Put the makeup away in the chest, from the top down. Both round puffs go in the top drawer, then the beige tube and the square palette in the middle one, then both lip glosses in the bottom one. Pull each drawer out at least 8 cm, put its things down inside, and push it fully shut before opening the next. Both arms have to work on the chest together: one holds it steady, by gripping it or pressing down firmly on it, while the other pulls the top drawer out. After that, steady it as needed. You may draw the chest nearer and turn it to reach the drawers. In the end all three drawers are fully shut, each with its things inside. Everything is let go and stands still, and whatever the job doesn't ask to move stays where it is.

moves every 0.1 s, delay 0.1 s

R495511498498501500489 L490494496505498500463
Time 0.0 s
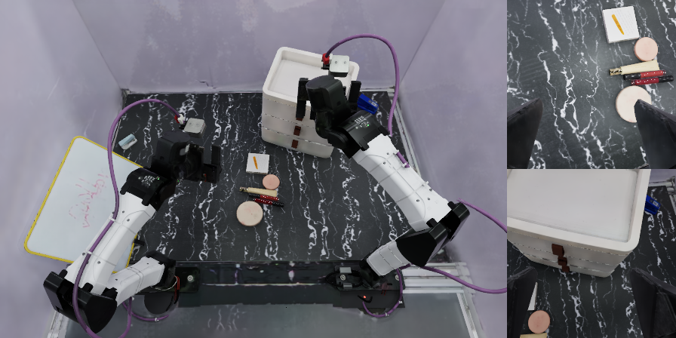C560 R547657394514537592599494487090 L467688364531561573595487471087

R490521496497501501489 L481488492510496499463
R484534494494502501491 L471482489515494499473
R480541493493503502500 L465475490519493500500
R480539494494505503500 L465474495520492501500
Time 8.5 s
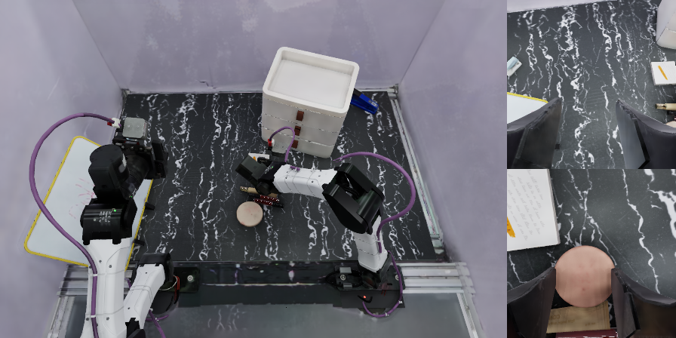C560 R517737378520571568597496475053 L439664361512531594599500487055

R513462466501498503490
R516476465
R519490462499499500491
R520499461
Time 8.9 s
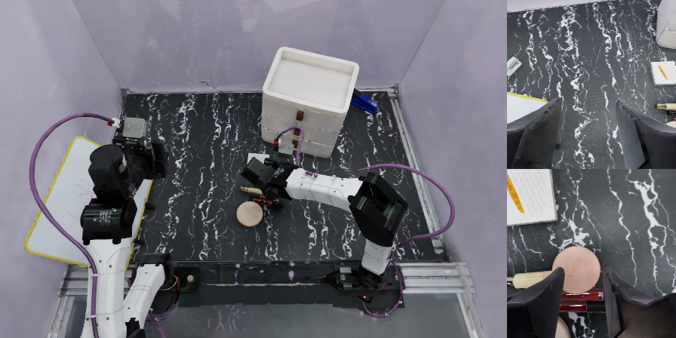C560 R520727367515570570598501478038 L439664361512531594599500487055

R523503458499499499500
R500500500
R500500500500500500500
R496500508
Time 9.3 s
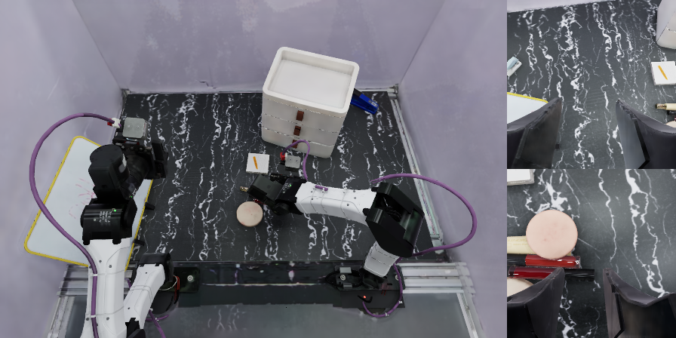C560 R522728361514571569598501480038 L439664361512531594599500487055

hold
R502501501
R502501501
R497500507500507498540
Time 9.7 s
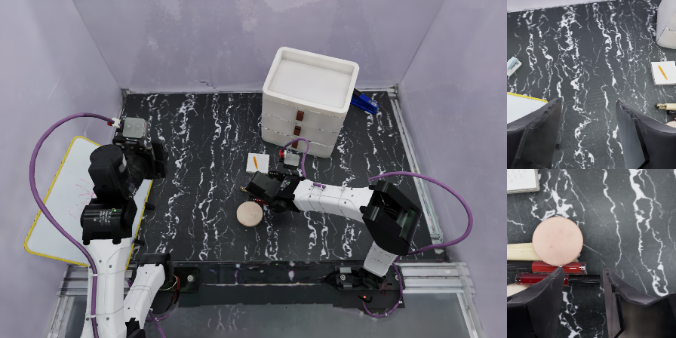C560 R522728361514571569598501479043 L439664361512531594599500487055

R492499514500513498540
R487499522500520497536
R486499526500525497509
R494505522500525496506
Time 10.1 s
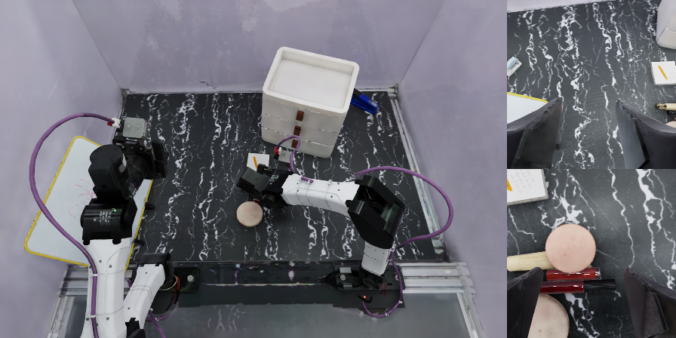C560 R516729366523571566595500468084 L439664361512531594599500487055

R502511517500523495500
R510510508500516495500
R511511504500511496500
R509510503501507497500
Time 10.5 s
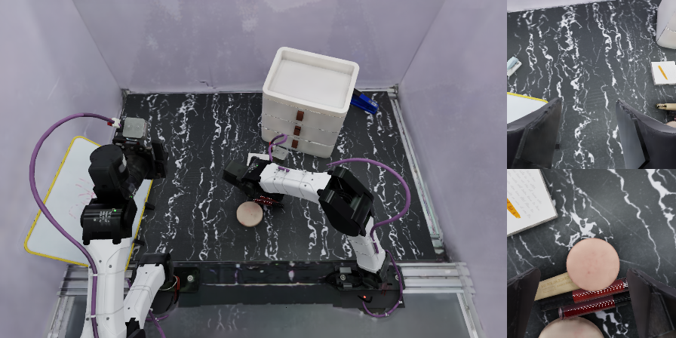C560 R514733370535571561588498452085 L439664361512531594599500487055

R506510504501505498500
R506513505501504497500
R505512505501503497500
R505512504501502497500
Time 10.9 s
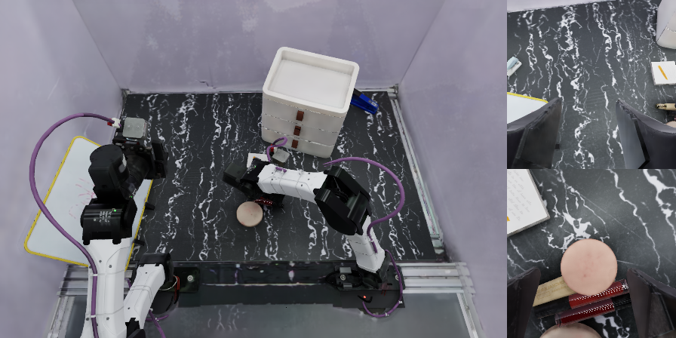C560 R515736370537571560586498450085 L439664361512531594599500487055

R506512504501502498500
R506513503500502498500
R507514503500502497500
R507512503500502497500
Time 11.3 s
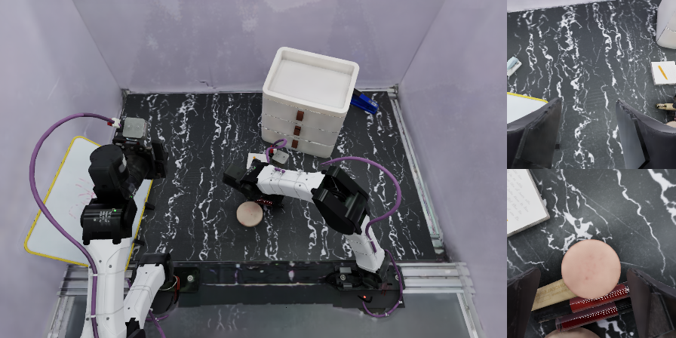C560 R514737370536571561586499450085 L439664361512531594599500487055

R508510502500502497500
R508508502500502497500
R508506502500502496500
R508506502500502497500
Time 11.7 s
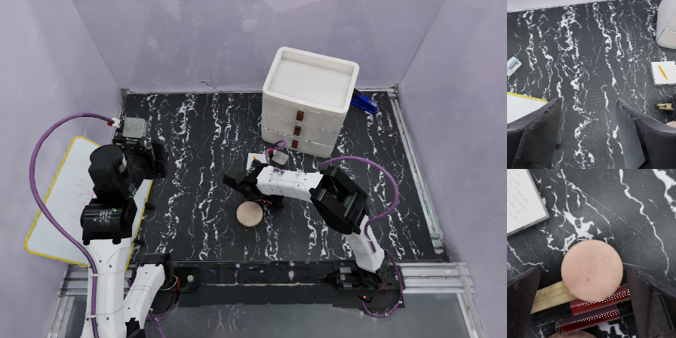C560 R514738370536571561586499449085 L439664361512531594599500487055

R508506502500502496500
R507505502500501497500
R506503501
R503501500
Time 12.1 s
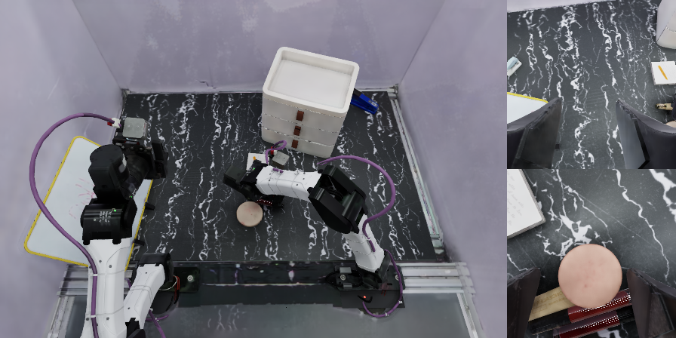C560 R516740371538570560586498448085 L439664361512531594599500487055

hold
hold
hold
R500500499499500500460
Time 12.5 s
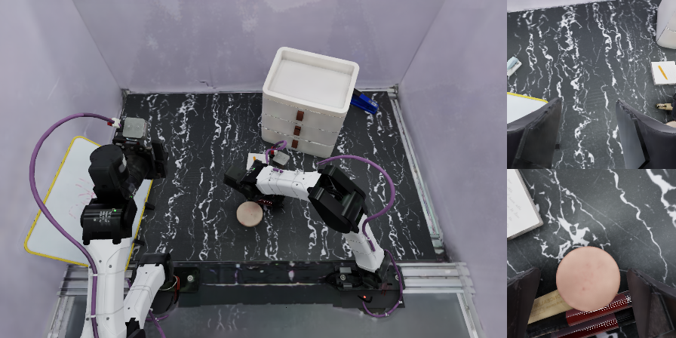C560 R516740371539570561586497448085 L439664361512531594599500487055

R500499499499500500460
R500499499499500500464
R500499499499500500486
R500499499499500500486
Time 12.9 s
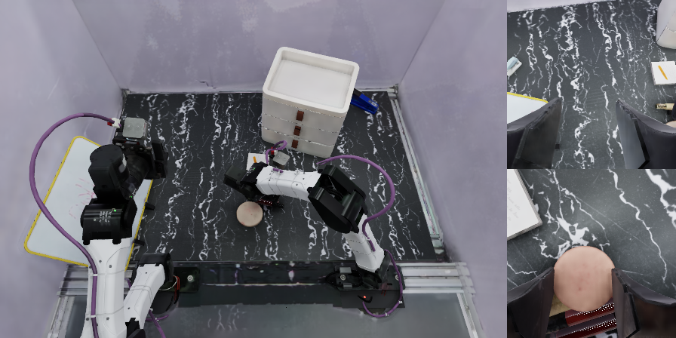C560 R516740371539570560586497448053 L439664361512531594599500487055

R500499500500500500486
R500489499
R500479499
R503469493500498501490
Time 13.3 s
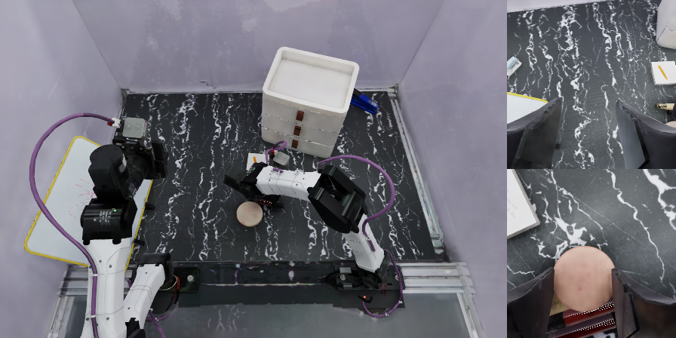C560 R517740370540570560585495448053 L439664361512531594599500487055

R503460490501496503490
R507457481503493505490
R513458471504490506490
R518473462503488505490
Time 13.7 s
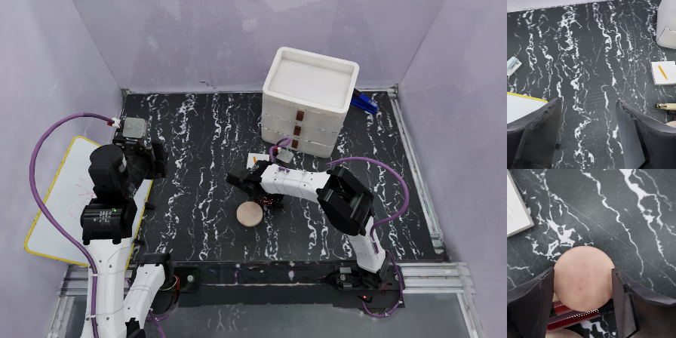C560 R523731365538570561587495451053 L439664361512531594599500487055

R514485459504487505490
R505493472504489505490
R502502474504491504490
R499507477505492504490
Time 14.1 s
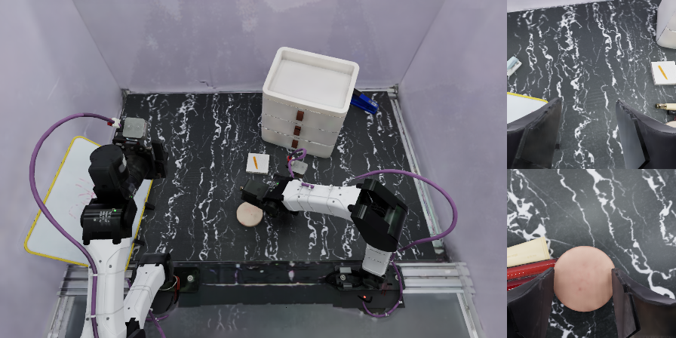C560 R529731354532569565592495460053 L439664361512531594599500487055

R501510475505493503490
R498509478506494504490
R494506485506497505490
R493504489506499505490
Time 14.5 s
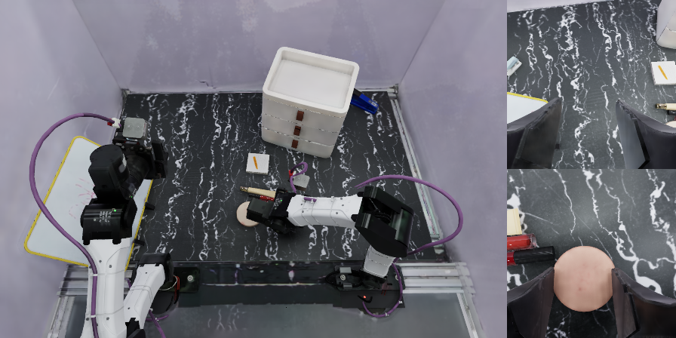C560 R532736347530568567594492466053 L439664361512531594599500487055

R493503491506499505490
R495504492505499504490
R497505492504499503490
R496504493504499502490
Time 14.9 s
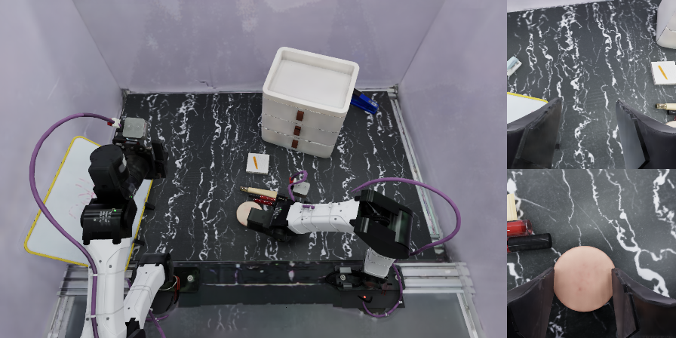C560 R531737344529567569594495466053 L439664361512531594599500487055

R496504493504499502490
R496505493504499501490
R498507493503499500490
R498506495
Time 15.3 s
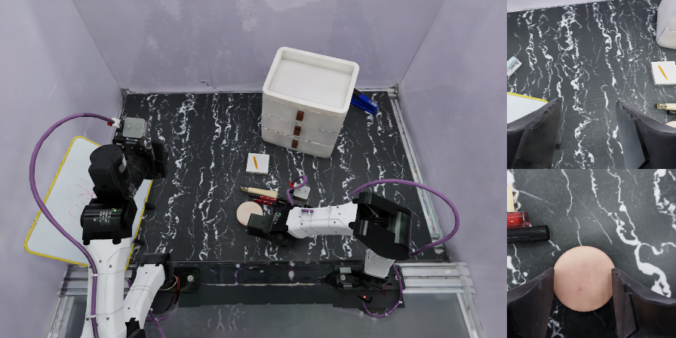C560 R531739342528566570594496466053 L439664361512531594599500487055

R499504497
R499502498
R499501499
R498501499
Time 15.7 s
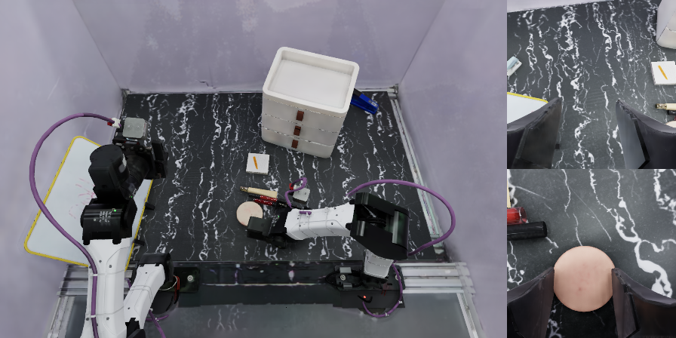C560 R531739342528565570594496466053 L439664361512531594599500487055

R498501499
R498501499
R498501499
hold
hold
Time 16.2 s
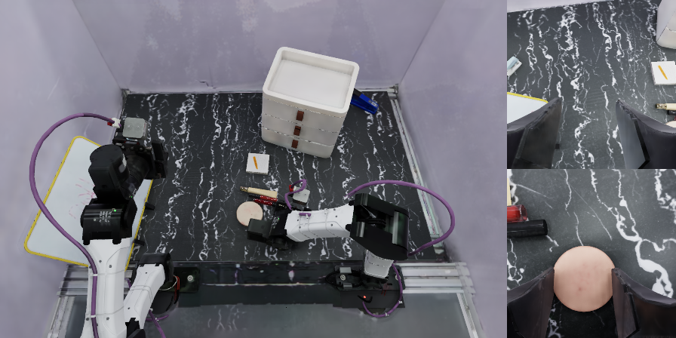C560 R531739342527565571594497467053 L439664361512531594599500487055

hold
hold
hold
R500500500500500500520 L501500500500500500491
R500500500500500500520 L501500500500500500491
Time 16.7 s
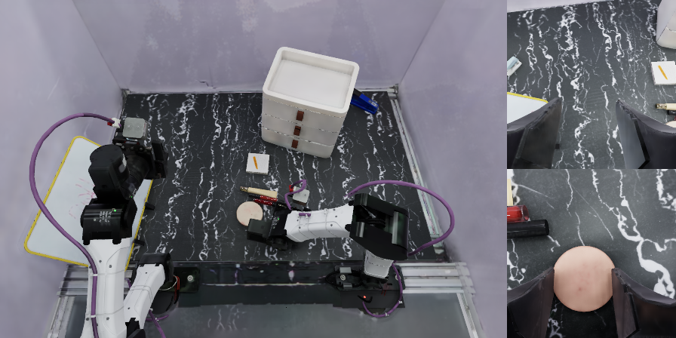C560 R531739342527564572594497467062 L439664361512531594599500487050

R500500500500500500517 L501500500500500500494
hold
hold
hold
